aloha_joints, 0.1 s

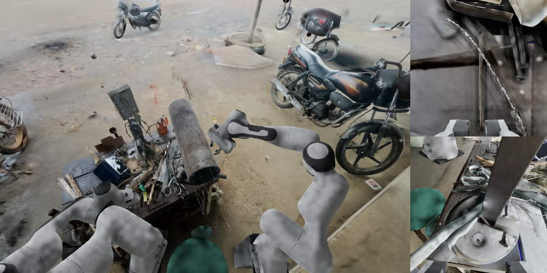R joints 140 -64 -109 -107 -23 119 -49, 516 -16 165, -43 50 -75, 77 64 0, 45. L joints -23 -52 110 -171 104 130 5, 158 494 38, -2 2 -100, 47 -88 -2, 13. Camera -109 10 1072, 62 3 -78, 5 -100 0
[-0.409, -0.904, 1.927, -2.978, 1.812, 2.268, 0.080, 0.16, 2.444, -1.122, -1.903, -1.864, -0.399, 2.078, -0.847, 0.58]

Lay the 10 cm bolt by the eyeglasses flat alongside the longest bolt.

[-0.473, -0.935, 2.000, -2.944, 1.855, 2.275, 0.053, 0.17, 2.444, -1.122, -1.903, -1.864, -0.399, 2.078, -0.847, 0.60]
